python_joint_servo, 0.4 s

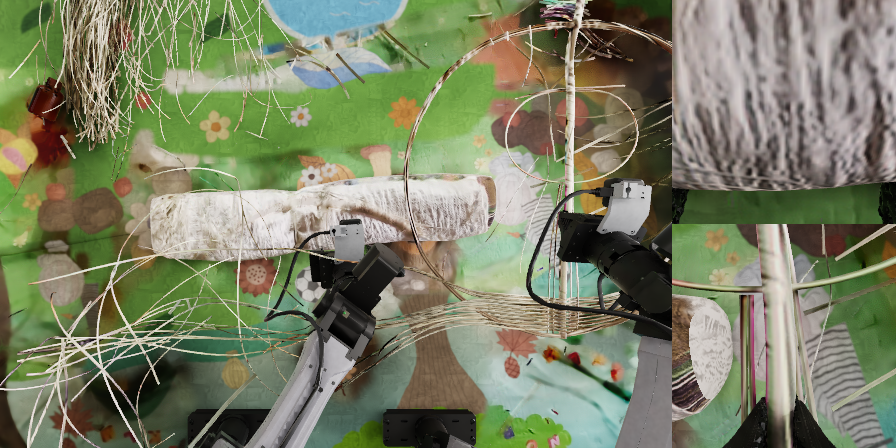R joints -27 116 107 -55 -11 -21, 454 -400 166, 46 -2 -89, -7 -100 -1, 12. L joints -37 119 84 -38 -14 -38, 386 -27 37, 37 3 -93, 6 -100 -1, 94. Camera 447 -6 722, -1 0 -100, 0 -100 0
right.servo_j([-0.465, 2.021, 1.863, -0.964, -0.188, -0.359])
right.gripper.move(0.012)
left.servo_j([-0.644, 2.074, 1.460, -0.664, -0.253, -0.670])
left.gripper.move(0.094)

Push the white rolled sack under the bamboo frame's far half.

right.gripper.move(0.000)
left.servo_j([-0.550, 2.282, 1.788, -0.786, -0.176, -0.508])
